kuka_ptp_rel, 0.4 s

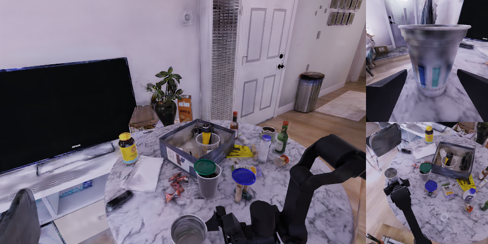R joints 46 148 56 81 0 0, 368 383 56, 68 71 -18, 72 -69 0, 85. Camera 171 609 582, 66 -62 -43, -70 -71 -5

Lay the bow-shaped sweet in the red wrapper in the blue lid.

PTP_REL {A1 0.00, A2 -6.82, A3 -6.40, A4 -3.83, A5 0.00, A6 0.00}
GRIP(85.6)
